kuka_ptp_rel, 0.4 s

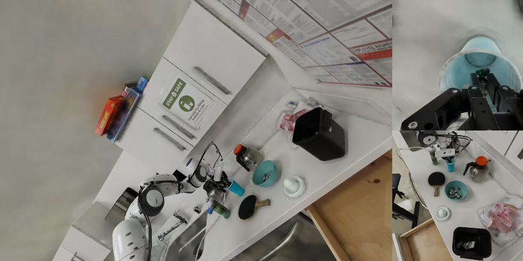R joints 17 38 4 -93 1 142 -68, 699 263 110, 18 11 -98, -98 8 -18, 16. Camera 108 -664 597, 66 75 -7, 40 -43 -81

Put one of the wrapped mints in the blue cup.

PTP_REL {A1 0.25, A2 -0.06, A3 -0.29, A4 -0.06, A5 0.12, A6 0.11, A7 0.33}
GRIP(0.3)
